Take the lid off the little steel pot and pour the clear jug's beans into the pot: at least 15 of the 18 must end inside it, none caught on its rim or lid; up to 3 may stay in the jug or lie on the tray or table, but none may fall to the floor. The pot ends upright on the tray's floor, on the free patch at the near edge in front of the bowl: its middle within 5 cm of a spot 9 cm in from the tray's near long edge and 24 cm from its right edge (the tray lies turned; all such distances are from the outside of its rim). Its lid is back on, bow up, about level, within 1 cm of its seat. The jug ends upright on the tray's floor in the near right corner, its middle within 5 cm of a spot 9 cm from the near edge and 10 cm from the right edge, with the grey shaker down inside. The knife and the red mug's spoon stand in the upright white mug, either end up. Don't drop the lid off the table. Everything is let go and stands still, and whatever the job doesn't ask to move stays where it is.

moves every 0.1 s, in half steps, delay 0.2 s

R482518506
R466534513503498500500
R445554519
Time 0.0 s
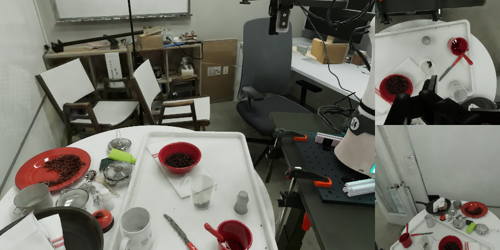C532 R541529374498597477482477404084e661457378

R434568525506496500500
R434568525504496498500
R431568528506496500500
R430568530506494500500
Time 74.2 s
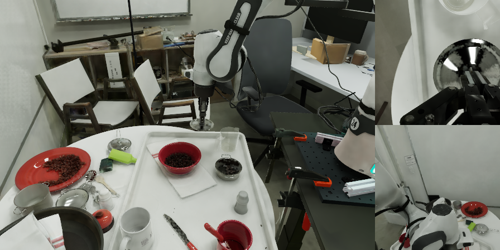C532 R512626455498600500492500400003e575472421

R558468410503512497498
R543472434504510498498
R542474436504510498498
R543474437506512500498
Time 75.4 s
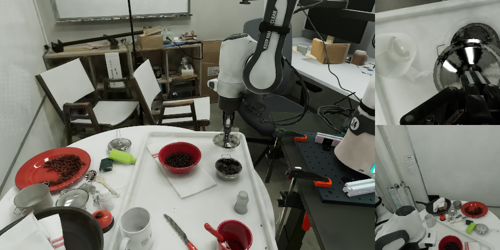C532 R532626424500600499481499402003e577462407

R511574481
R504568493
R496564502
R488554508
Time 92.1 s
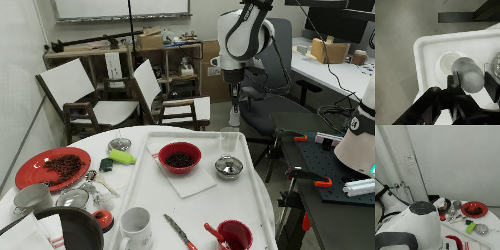C532 R543614453515599496486498401033e584458406

R484600518505500504490
R484592518505500504490
R486584520505500504490
R486562520505500504490
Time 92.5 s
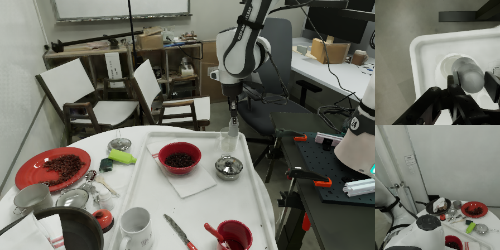C532 R543627454516599496486498401033e576465412

R487552518505500504490
R487546518505500504490
R487536515506500505490
R488536514506500505490
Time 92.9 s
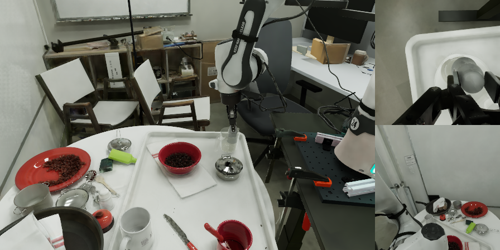C532 R543635454516599496486498401033e571471415

R490534515505500504490
R491534513505500504490
R490530515505500504490
R490530515506500505490
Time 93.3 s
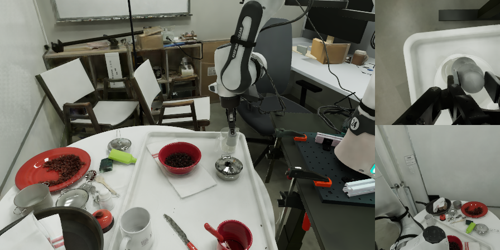C532 R543638454516599496486499401033e569474417

R491530513506500505490
R491532513505500504490
R492530512505500504490
R491524513505500504490
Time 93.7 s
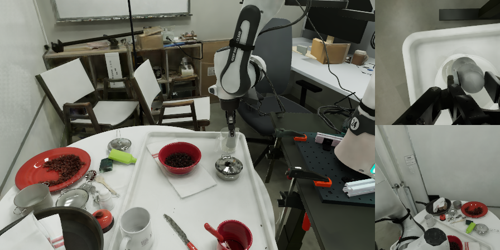C532 R543641455516599496486499401033e568476418

R491520513505500504490
R491514513505500507490
R490512512505500507490
R492512512505500504490
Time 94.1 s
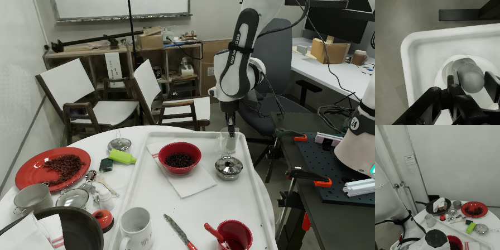C532 R543643455516599496486499401033e567478418

R495512509
R498510506
R498506506
hold
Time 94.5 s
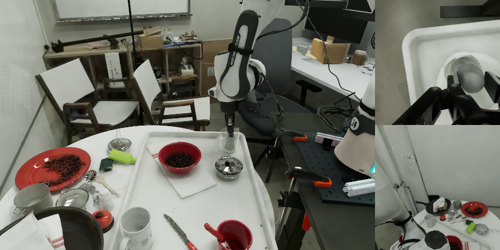C532 R542644456514599498486500401033e567479419

hold
hold
hold
R503496500
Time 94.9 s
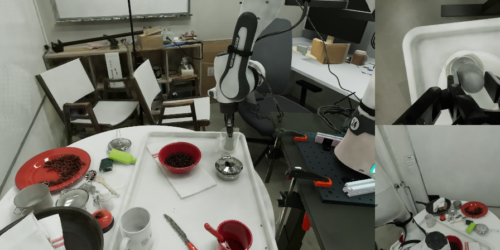C532 R542645456514599498486500401033e566480420

R501496498
R501496498
R501498496
R503498497
R503498497
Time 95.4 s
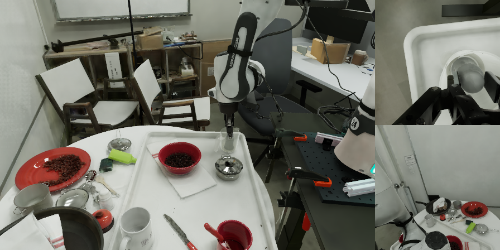C532 R542644457514599498486500401033e566480419

R503498497
R503498497
R503498497500500500514
R503498497500500500507
R503498497500500500507
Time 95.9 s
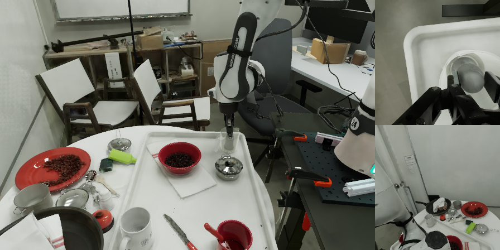C532 R541644456514599499486501401033e566480419

hold
hold
hold
hold
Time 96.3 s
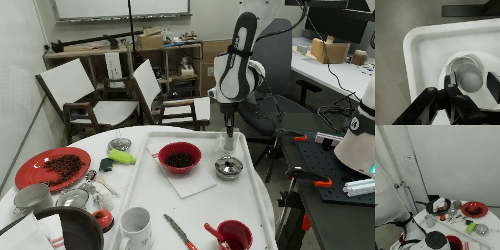C532 R542645456514599498486500401040e566479419

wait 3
R499480502
R500462500
R500446500
R503436497
R503426490
R503418484
